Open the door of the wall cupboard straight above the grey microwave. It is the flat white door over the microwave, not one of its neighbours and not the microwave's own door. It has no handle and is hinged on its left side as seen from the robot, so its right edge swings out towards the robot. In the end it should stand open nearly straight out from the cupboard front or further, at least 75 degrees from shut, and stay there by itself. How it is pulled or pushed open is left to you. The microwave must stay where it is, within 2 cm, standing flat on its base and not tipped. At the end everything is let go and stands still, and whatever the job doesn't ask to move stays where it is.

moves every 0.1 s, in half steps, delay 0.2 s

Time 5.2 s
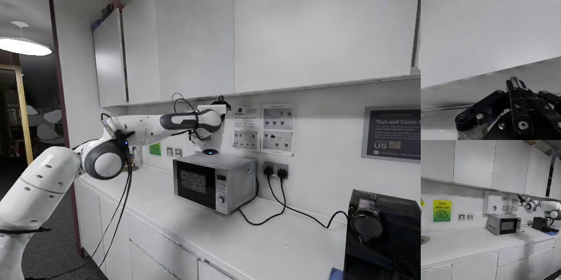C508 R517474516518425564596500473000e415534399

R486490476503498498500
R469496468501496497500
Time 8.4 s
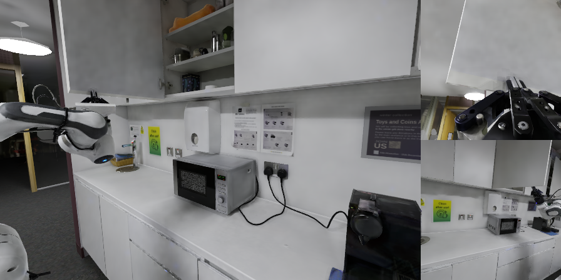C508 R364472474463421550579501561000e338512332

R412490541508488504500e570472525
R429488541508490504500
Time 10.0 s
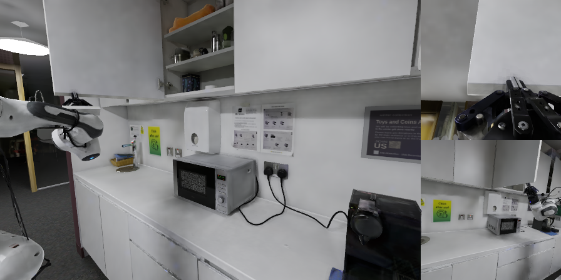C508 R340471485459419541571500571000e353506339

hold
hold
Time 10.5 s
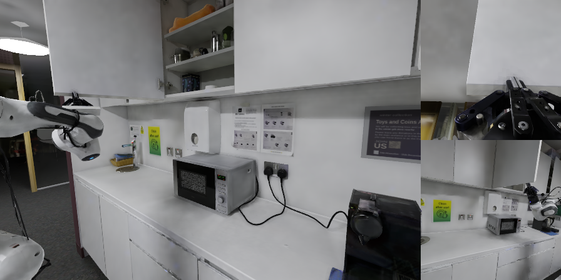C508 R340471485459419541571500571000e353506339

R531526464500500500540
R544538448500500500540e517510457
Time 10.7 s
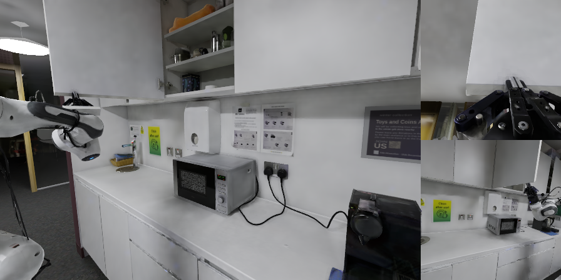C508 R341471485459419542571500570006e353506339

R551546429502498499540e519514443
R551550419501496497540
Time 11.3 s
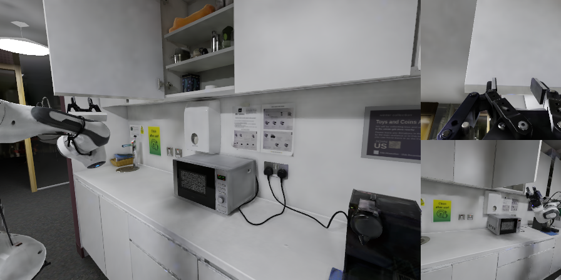C508 R353478477462418543573501568065e356507333

R501518458501492497514
R495512467501494497505
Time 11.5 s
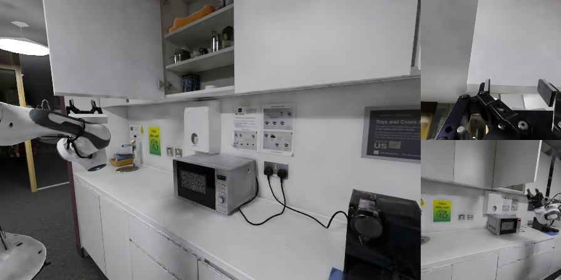C508 R355480475461418543573501568083e357508331

R491510472501494497500
R489510476501494497500
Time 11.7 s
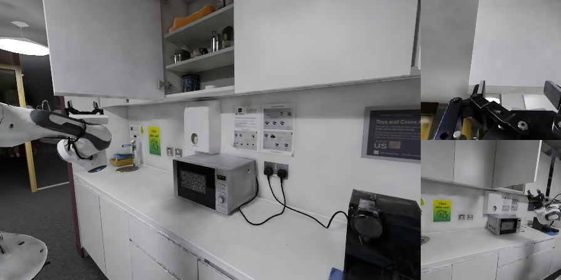C508 R356480474462418543573502569088e358508330

R490508475501496497500
R491508477
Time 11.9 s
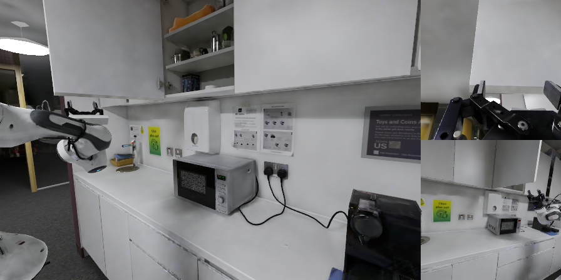C508 R355480473461418543573502569088e359509329

R493506478
R496504483
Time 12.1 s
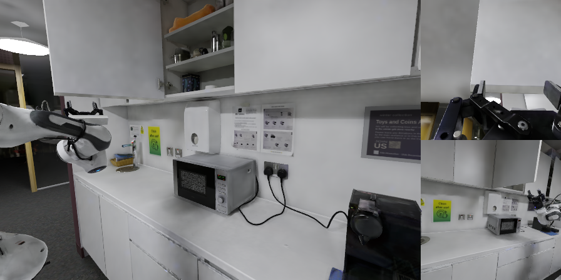C508 R355481473461418542572501569088e359509329

R498502489
hold
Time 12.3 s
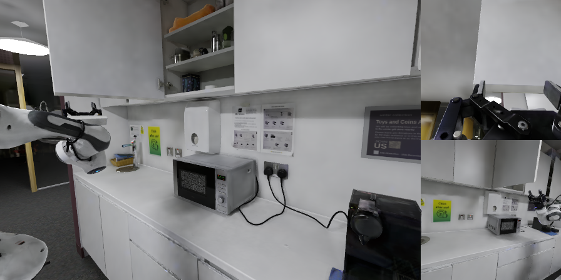C508 R354481471460418542572501569088e358509328

hold
R502500503
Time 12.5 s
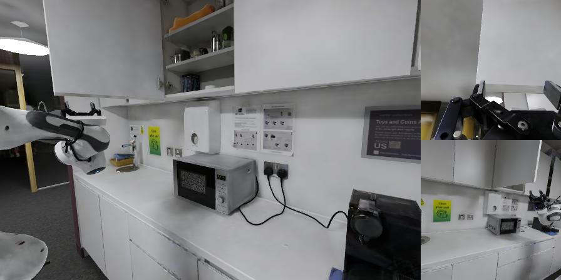C508 R354481470460419542572500570088e358510327

R501500504
R501500504
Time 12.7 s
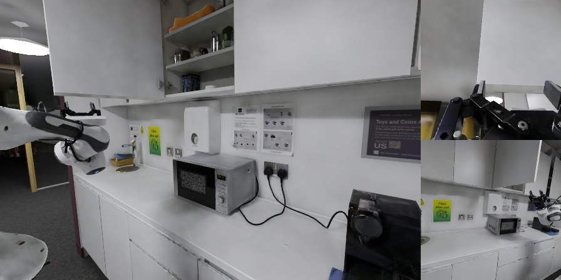C508 R354481470460418542572500570088e358510326

R501500504
R501500504
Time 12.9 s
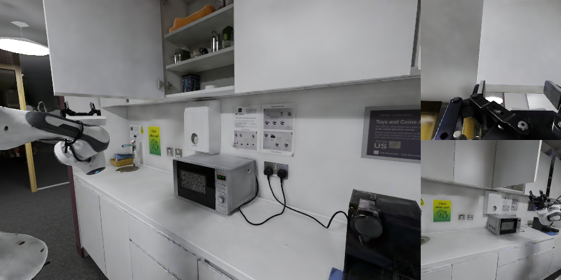C508 R354481470460418542571500570088e358510327

R501500504
R501500504
R501500504
R501500504
R501498504
R502498503
R501496502
R501496502
R501496502
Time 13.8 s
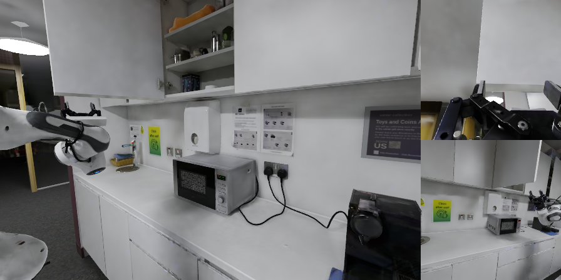C508 R354482470460418542571501570088e358510327

R501496502
hold
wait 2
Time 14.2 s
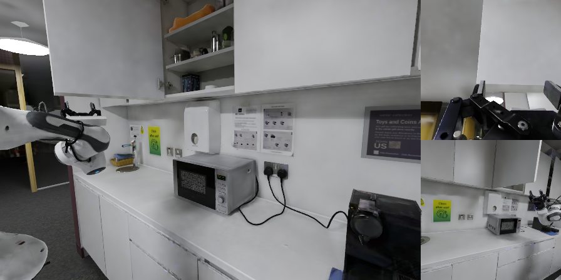C508 R354481470460418541571501570088e358510327

hold
hold
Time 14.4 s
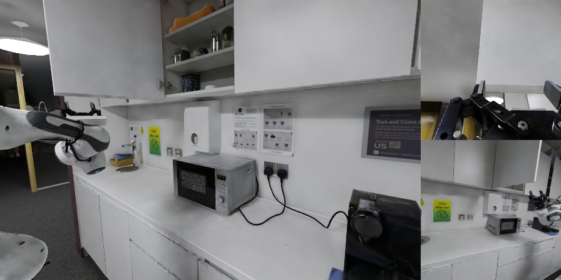C508 R354481470460418541571500570088e358510327

hold
hold
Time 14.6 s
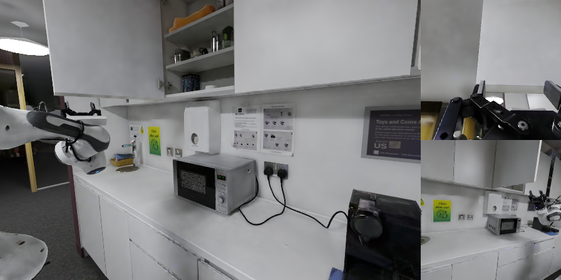C508 R354481470460418541571501570088e358509327

hold
hold
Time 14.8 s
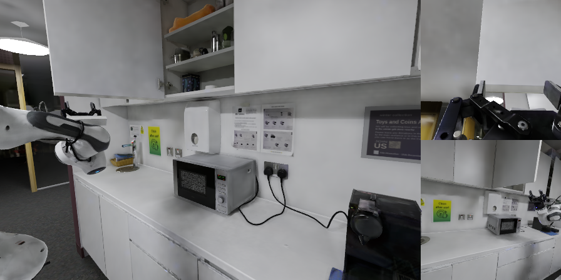C508 R354481470460418541571501570088e358509327

done
